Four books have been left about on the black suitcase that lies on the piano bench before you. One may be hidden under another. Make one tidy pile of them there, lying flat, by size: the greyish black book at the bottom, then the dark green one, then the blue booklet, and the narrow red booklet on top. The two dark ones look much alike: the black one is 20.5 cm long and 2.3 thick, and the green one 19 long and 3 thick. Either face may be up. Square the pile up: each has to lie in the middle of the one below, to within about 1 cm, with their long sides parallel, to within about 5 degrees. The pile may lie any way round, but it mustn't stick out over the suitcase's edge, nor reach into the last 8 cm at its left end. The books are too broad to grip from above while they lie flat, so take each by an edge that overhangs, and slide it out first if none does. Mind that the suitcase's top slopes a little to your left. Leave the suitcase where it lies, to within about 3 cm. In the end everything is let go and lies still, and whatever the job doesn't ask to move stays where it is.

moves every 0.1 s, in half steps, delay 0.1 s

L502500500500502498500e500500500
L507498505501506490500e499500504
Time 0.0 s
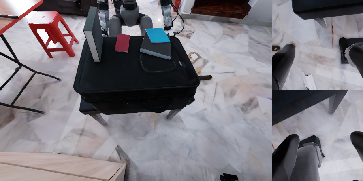C559 R442641420492589455404505527069e449557454 L563636430520590460402520494070e540553461

L517496508505512480500e499502508
L527492508506518471500e500502512
L534486504505526460500e500502514
L536480503504532452500e500502518
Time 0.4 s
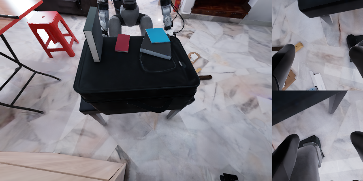C559 R442641420492589455404505527069e449557454 L567635432530587461406534502070e540553463

L537470497501540446500e499502522
L530460486496546441500e499502526
L518450474490550438500e499502526
L504442466484554437500e498500528
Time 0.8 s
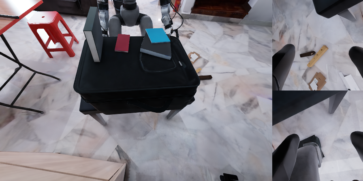C559 R442641420492589455404505527069e449557454 L573630432547573451426563523070e540553467

L483434457477558441500e498500530
L464428455473562444500e498498532
L443424456466564449500e498498534
L423422460461566457500e498496530
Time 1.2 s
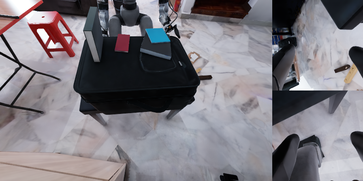C559 R442641420492589455404505527069e449557454 L568617425544543421467589530070e539553473

L407422470458564466500e498496530
L394424480459562474500e498496532
L394426492458558480500e498494530
L399430501459552487500e497494524
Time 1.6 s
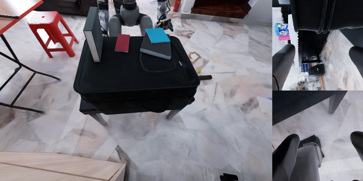C559 R442641420492589455404505527069e449557454 L553606422521519404489598517070e539553477

L408440510465546491500e497496520
L421450516470538496500e497496520
L439460516478530497500e498496514
L462474513486520498500e501496510
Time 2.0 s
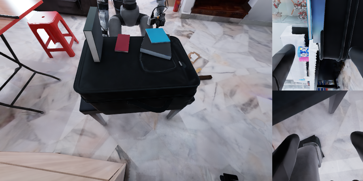C559 R442641420492589455404505527069e449557454 L540597424498500400495600500070e538552480

L479486507492510499500e499498506
L489496505
L496500503
L497500504
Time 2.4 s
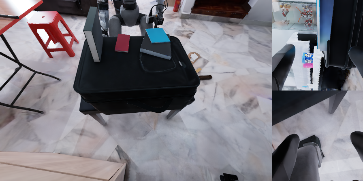C559 R442641420492589455404505527069e449557454 L537595424494497400495600497070e538552481

hold
hold
hold
hold
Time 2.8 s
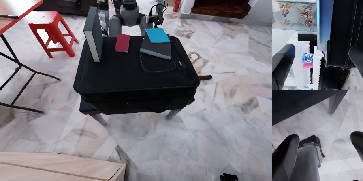C559 R442641420492589455404505527069e449557454 L537595424494497400495600497070e538552481

L500498488500500500460
L499496474500500500460
L499496464502500500469
L501492460500498500488
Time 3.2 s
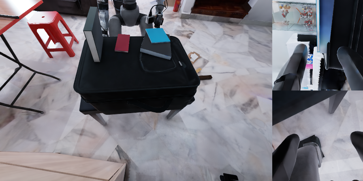C559 R442641420492589455404505527069e449557454 L536595421493497400495600498030e538552480

L503492460
L507492461
L506494471
L504496484500498502474
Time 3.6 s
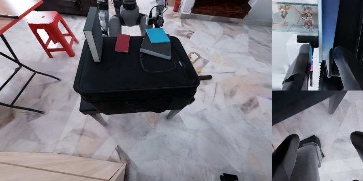C559 R442641420492589455404505527069e449557454 L536594416493498400495600498027e539552479

L505496493498498502474
L505496495498498502487
L504500497
L504500497
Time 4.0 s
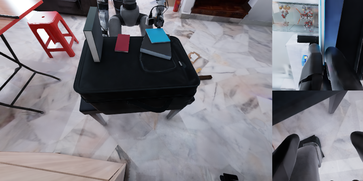C559 R442641420492589455404505527069e449557454 L536594415493497400495600497005e539552478

L504500497
L504488497
L502476498
L500462498502504500497
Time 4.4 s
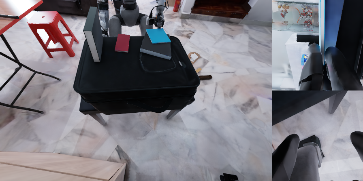C559 R442641420492589455404505527069e449557454 L537592415493499400495600499005e540551481

L497458496504508501497
L497468494502508500497
L495480491
L499492496
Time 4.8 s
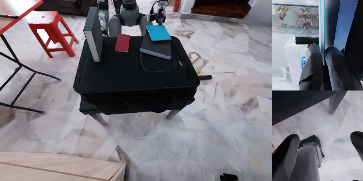C559 R442641420492589455404505527069e449557454 L537588415490501401495600502005e542549485

L500494498
L500494498
L500494498
L500496500
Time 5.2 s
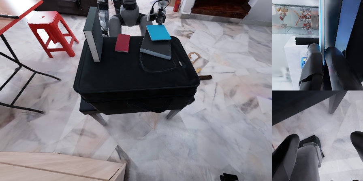C559 R442641420492589455404505527069e449557454 L537588415490501401495600501005e542549485

hold
hold
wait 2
L514496500e508496499
L551484497498502498497e529488496
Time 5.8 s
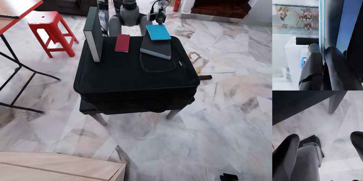C559 R442641420492589455404505527069e449557454 L537588414489501401495600501005e544548485

L592464492497504496497e554474491
L621438484495506495497e569460485
L624414476490506497497e569452483
L604404475488504498497e557454483
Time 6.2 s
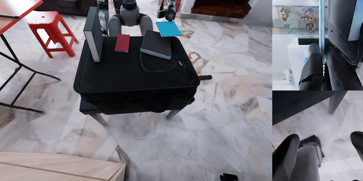C559 R442641420492589455404505527069e449557454 L558577412484499401500600499005e553542483

L569424481490502501497e538466489
L536456487492500501497e517484492
L517482494
L513490496
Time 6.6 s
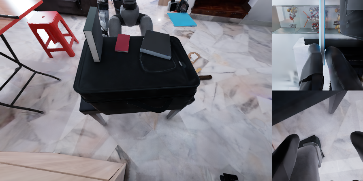C559 R442641420492589455404505527069e449557454 L563570411482495402499600495005e558538482

L510494497
L511494495
L509494495
L508496497
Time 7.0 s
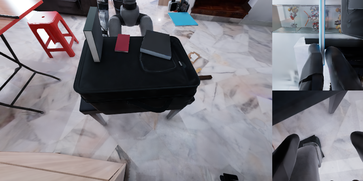C559 R442641420492589455404505527069e449557454 L564569410483495402499600495005e558538481

L504496499
hold
hold
hold
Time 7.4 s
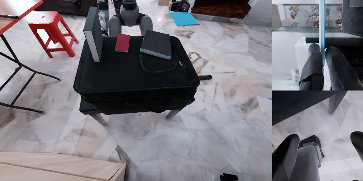C559 R442641420492589455404505527069e449557454 L564569410483494402500600494005e558538481

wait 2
R498498498e500500502
R491496495497496506500e497500506
R479490489494490511500e493500509
R472484486492484517500e490500515
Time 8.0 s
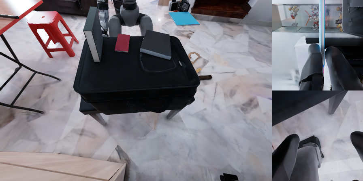C559 R441640420491588454403503525069e449557456 L564569410483494402500600494005e559538481

R463474477487478523500e486500526
R459466471484472528500e484498530
R466458467482466530500e484498532
R474450464480464532500e483496538
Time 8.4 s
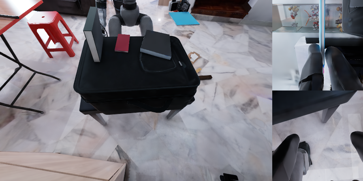C559 R434636417485583446401489510069e446557460 L564569410483494402500600494005e558538481

R483442459477460533500e481494540
R497436459477456533500e478490542
R513430463476454533500e480488544
R528424467474454529500e480486546
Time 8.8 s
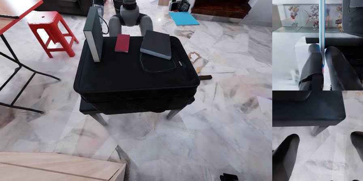C559 R432626412486572432405470488069e443555468 L564569410483494402500600494005e559538481

R544420471470454526500e482484546
R557416477471454522500e482480544
R570414487469456518500e482478544
R576412492470458514500e482476542
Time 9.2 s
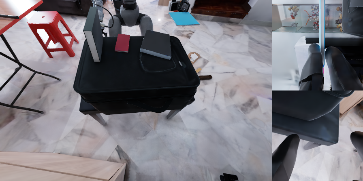C559 R440613409497559419417454470069e440552476 L564569410483494402500600494005e559538481

R581414500470462510500e485476540
R580414506473466507500e487476537
R577416512473470505500e489476535
R569420513476474501500e490476531
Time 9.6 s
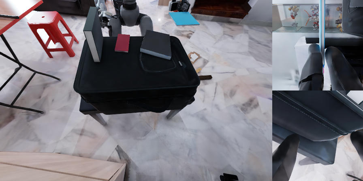C559 R454599410512546412427444461069e437548483 L564569410483494402500600494005e559538481

R561428514478478499500e493480525
R549440512482482498500e493482521
R537452511486488498500e494486515
R523466507490492499500e497490510
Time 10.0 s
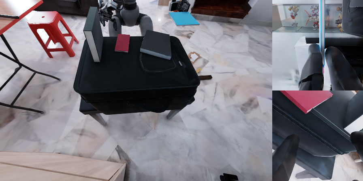C559 R462589412523536409431440459069e436545486 L564569410483494402500600494005e559538481

R511480506496496499500e497494508
R504492503
R500496502
hold
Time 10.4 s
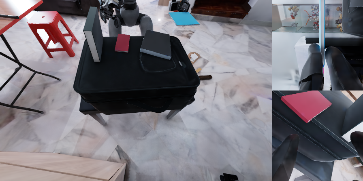C559 R464587413524534409432439459069e436544487 L564569410483494402500600494005e559538481

R500496502
R500496502
hold
hold
R506502499498498502500e501504496
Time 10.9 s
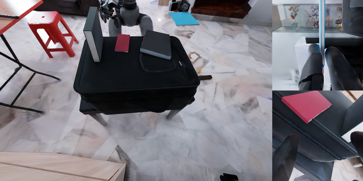C559 R464587413524534409432439459069e436544487 L564569410483494402500600494005e559538481

R525510493495490507500e504514484
R552522487488478515500e506526467
R581530482481466524500e511536447
R605532483472454533500e515542433
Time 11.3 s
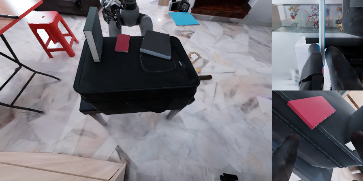C559 R471589410532530410441432457069e437548481 L564569410483494402500600494005e559538481

R622530490463444539500e518540422
R631528497454434544500e524536412
R632522507448428546500e526528409
R623520518444426545500e528520411
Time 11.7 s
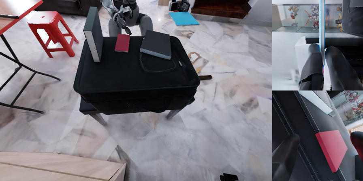C559 R493592406558517421477410463069e440554467 L564569410483494402500600494005e559538481

R606518526442428541500e529510419
R583518529447436535500e527504429
R557516526458448529500e521500444
R534510517471466518500e513498463
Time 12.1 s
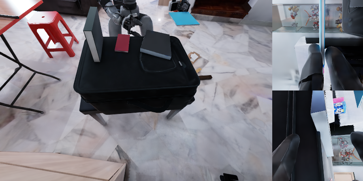C559 R509595410583511445508401491069e444556455 L564569410483494402500600494005e559538481

R517504506485484508500e508500483
R508500501494494503500
R505496495
R505494493
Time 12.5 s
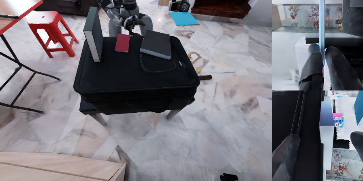C559 R511596412586512451512401497069e445556452 L564569410483494402500600494005e559538481

R505494493
R505494493
R503494494
R503496496
hold
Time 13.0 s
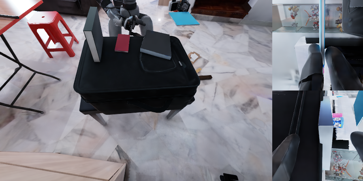C559 R511595412586512451512401498069e445556451 L564569410483494402500600494005e559538481

hold
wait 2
R509500493500500498473
R520500488500500500473
R522504485500500500485
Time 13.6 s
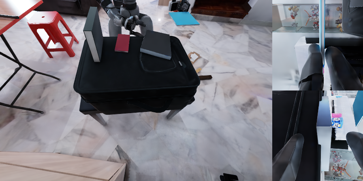C559 R513595410587511451512401499045e447556450 L564569410483494402500600494005e559538481

R522506485
R520506484
R520506484
R511506491502500500468
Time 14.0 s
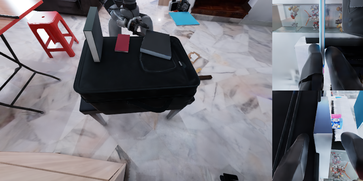C559 R518595407587511451512401500043e451556448 L564569410483494402500600494005e559538481

R504504497502500500468
R498504500502500500481
R500498500502500498488
R500498500502500498488
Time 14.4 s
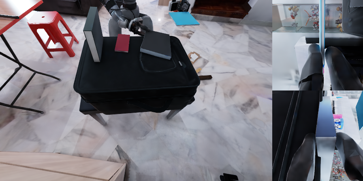C559 R518596407587512452513401499024e452556447 L564569410483494402500600494005e559538481

R500498500502500498488
R500486500
R500476500500500498490
R502472500
R504466499497502496490
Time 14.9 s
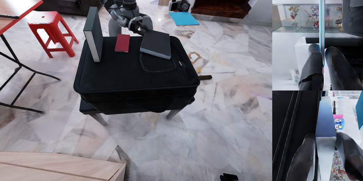C559 R518594407587514452514401498024e449556448 L564569410483494402500600494005e559538481

R504458499497502494490
R506450497495500491490
R506448497495500491490
R508456497495500491490
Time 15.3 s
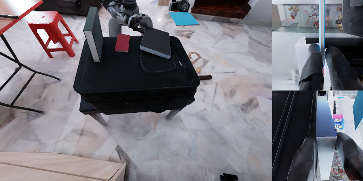C559 R517590408586515452516401497023e446555449 L564569410483494402500600494005e559538481

R509452495494500487490
R509444493492500487490
R509436493490502485490
R511428491490502485490
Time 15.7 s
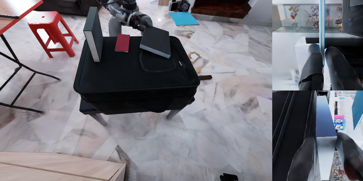C559 R517588409587516453516401496023e444555450 L564569410483494402500600494005e559538481

R511438489490502485490
R509450489492502487490
R509462491492502487490
R507466493492500487490
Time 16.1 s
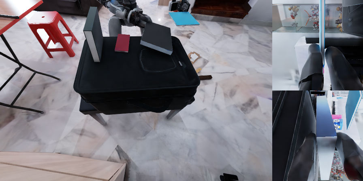C559 R517584408587515452515401496023e443555451 L564569410483494402500600494005e559538481

R507468491492500487490
R509466491492500487490
R507472493493502489490
R505480495495500493490
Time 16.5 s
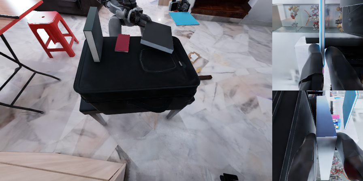C559 R518582408587511452511401498023e443555451 L564569410483494402500600494005e559538481

R504488497
R502496500
hold
hold
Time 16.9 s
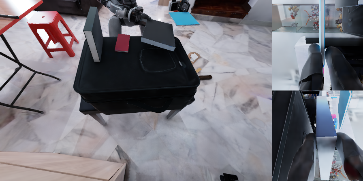C559 R518580407587508452510400500023e442554449 L564569410483494402500600494005e559538481

hold
R486504470499502510490e494494483
R455504411497504524490e482482453
R440500387496508530490e479476443
R454500419499510520490e487484464
R478504467503506508490
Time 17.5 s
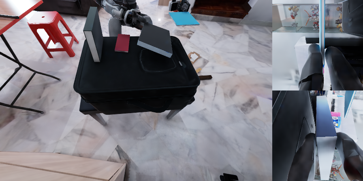C559 R511579393584518449522403503023e441553444 L564569410483494402500600494005e559538481

R495506495
R495502493
R494500487
R492502487
